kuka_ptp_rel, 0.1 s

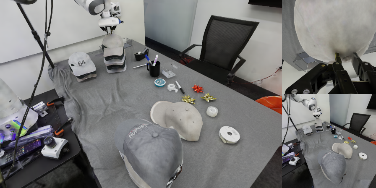R joints 13 38 14 -84 16 139 -55, 705 369 256, 15 42 -90, -91 42 4, 26. Camera 265 -715 617, 40 63 -67, 81 -58 -6

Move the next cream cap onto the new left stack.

PTP_REL {A1 -0.18, A2 -0.45, A3 0.11, A4 -0.27, A5 -0.07, A6 -0.22, A7 -0.12}
GRIP(66.4)
